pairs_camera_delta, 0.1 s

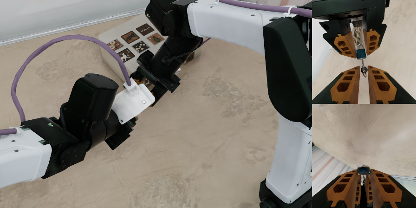R -39 -15 734, -56 65 51, 75 66 -2, 22. L -64 13 709, 33 -21 92, 64 77 -5, 13. Camera 697, -1 -60 -80

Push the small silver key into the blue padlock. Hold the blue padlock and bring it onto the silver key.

R: position x=+0 y=+0 z=+0 grip=-10 | L: position x=+2 y=-4 z=+0 rotation rx=+0.1 ry=+0.3 rz=+0.1 grip=-7
